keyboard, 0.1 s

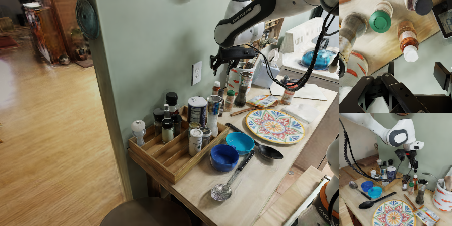R 253 427 942, -2 97 25, -99 0 -10, 61. Camera 634, -1 58 82, 100 1 0

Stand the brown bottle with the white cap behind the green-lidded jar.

-
